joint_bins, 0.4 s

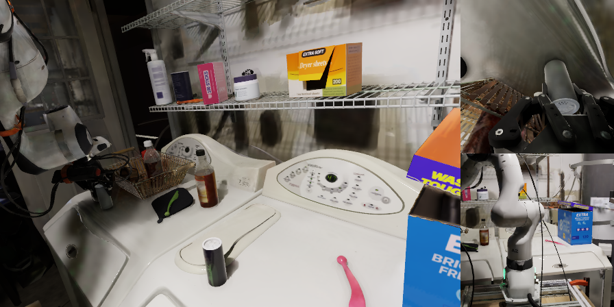R joints 33 22 18 -127 -28 166 26, 371 511 54, 21 27 -94, -77 63 1, 42. Camera 202 -486 412, 58 76 -29, 76 -64 -13

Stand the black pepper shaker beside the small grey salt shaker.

128 128 128 128 128 129 128 183
